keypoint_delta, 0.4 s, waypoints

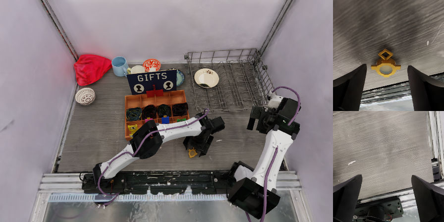R 395 781 360, 14 82 55, 97 -1 -25, 80. L 122 956 314, 1 100 1, 87 0 -49, 65. Camera 978, -2 87 50, 100 2 0

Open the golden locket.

R500500500504500499496500501 L498503502497500502503500495
